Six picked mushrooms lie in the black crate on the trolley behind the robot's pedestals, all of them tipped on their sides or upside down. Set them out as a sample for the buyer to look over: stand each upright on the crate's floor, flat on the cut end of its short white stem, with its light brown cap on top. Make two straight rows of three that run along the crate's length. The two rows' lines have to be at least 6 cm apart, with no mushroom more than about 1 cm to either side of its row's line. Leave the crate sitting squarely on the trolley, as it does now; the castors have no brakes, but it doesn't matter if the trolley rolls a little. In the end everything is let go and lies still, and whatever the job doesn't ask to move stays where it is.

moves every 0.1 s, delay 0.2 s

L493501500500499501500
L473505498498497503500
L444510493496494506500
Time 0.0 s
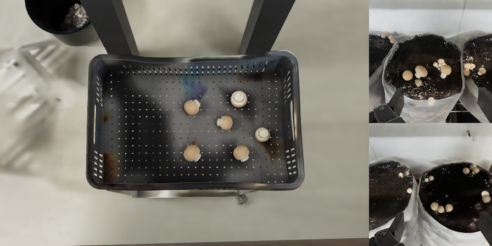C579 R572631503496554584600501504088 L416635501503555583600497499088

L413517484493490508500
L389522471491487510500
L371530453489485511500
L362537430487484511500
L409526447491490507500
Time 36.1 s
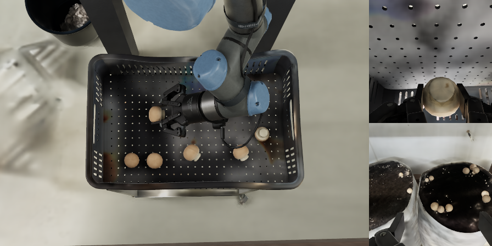C579 R572631503496554584600501504088 L473800311421562500500500400042

L498505501500500507490
L498509501500500513490
L499513501500500513490
L499513501500500509490
L499510501500500504490
L500508500
L500504500
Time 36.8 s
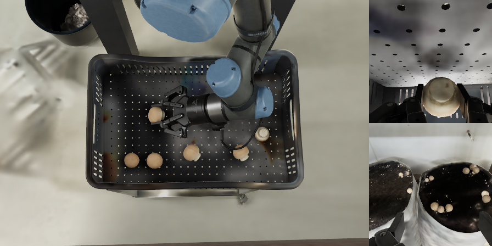C579 R572631503496554584600501504088 L472805311413549500500500400042

L501504500
L501501500500500500522
L501501500500500500522
L500500500500500500522
L500500500500500500515
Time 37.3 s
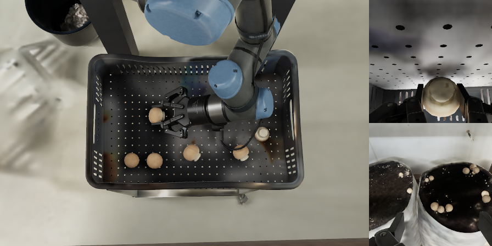C579 R572631503496554584600501504088 L473806311413549500500500400049

L500495500
L500490500
L501488499499500493500
L502491499499500486500
L502494499500500480500
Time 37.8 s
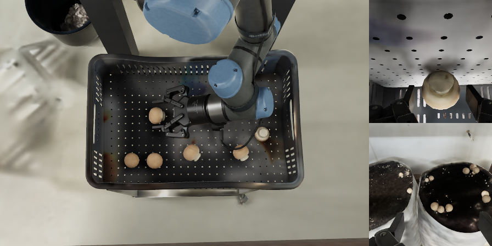C579 R572631503496554584600501504087 L473804312413550500500500400064

L502494499500500479500
L502494499500500479500
L502494499499500479500
L502495499500500479500
L502494499500500478500
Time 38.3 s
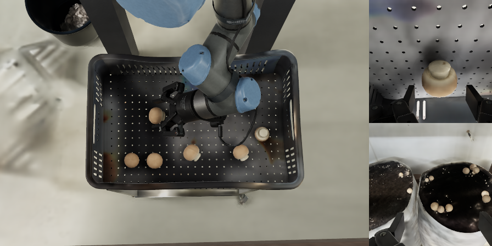C579 R572631503496554584600501504087 L473801311434575500500500400064

L502494499500500478500
L503494500500500479500
L503494499500500479500
L503493499500500479500
L502493499499500479500
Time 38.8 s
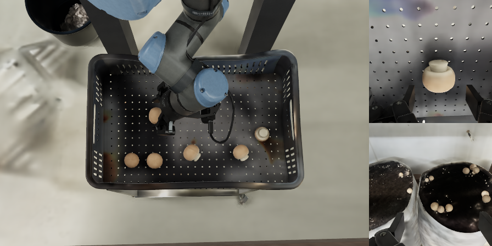C579 R572631503496554584600501504087 L475799311465594500500501400064

L502493500499500479500
L502494499499500479500
L502494499500500479500
L501496500500500487500
L499498501500500494500
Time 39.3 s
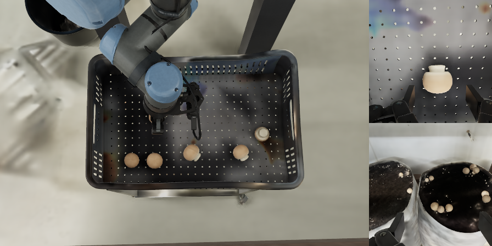C579 R572631503496554584600501504087 L476796311495600500500500400064

hold
hold
hold
hold
L499506501
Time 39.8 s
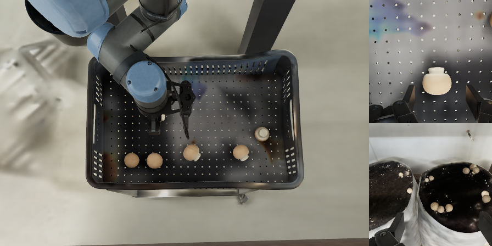C579 R572631503496554584600501504087 L476796311500600500500500400064

L499512501501500499500
L500516500500501491500
L501515499500501483500
L500515500499501478500
L500515501500500478500
L500515501500500484500
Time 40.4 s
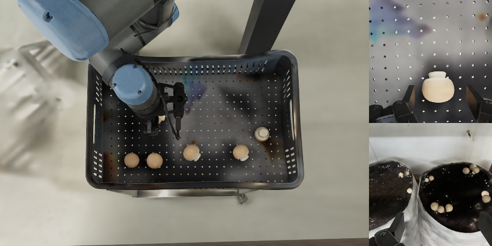C579 R572631503496554584600501504087 L476802311516599500499500400064

L501514500500500490500
L501509500500500496500
L501506499
L500504499
L500504499
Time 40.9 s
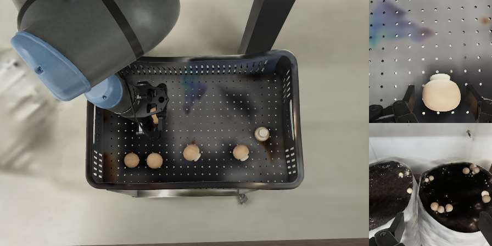C579 R572631503496554584600501504087 L476807312532595501499501400064

L500502499
L501500499500500500460
L501500499500500500460
L501500499500500500460
L501499499499500500460
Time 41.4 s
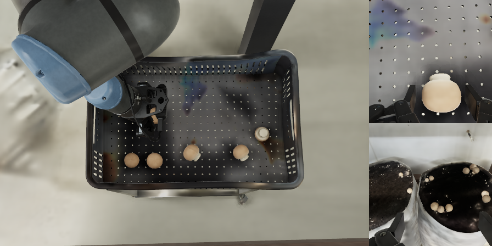C579 R572631503496554584600501504087 L475808312532595501500501400047

L501499499499500500460
L500499500500500500460
L499494501500500500460
L500488500
L500483499500500508490
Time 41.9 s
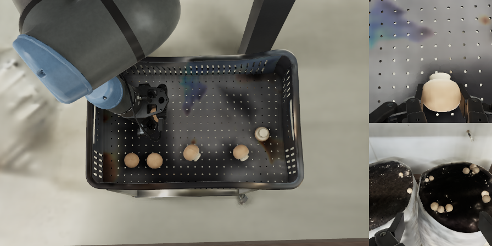C579 R572631503496554584600501504087 L476808312532595501499501400042

L499484499501500517490
L499483500500500523490
L498483500500500523490
L499489500500500514490
L500494499500500506490
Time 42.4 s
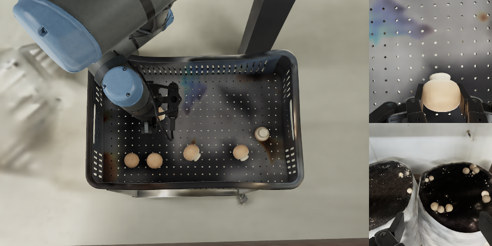C579 R572631503496554584600501504087 L475801312509600501499501400042

hold
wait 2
L495501497499498507490
L490501494497496514490
L486500491497495519490
L486499491496495519490
